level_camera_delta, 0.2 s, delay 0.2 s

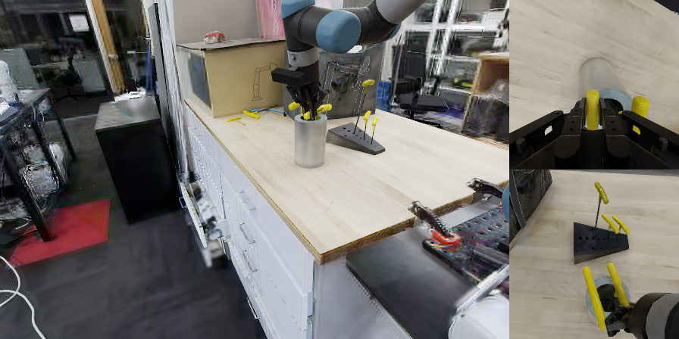R 144 250 798, 17 95 27, -70 -8 71, 16. Camera 440, -3 48 88, 100 7 0

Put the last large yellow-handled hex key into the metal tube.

R500500500500500500518
